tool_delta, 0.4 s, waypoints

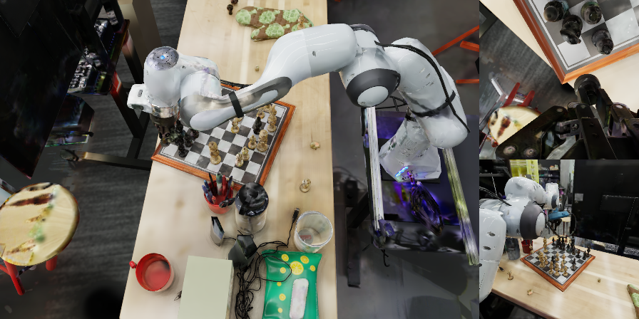R -233 959 568, -17 98 -1, 63 10 -77, 15. Camera 1101, -1 89 46, 100 1 0

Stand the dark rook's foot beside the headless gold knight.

R503505456500500500485
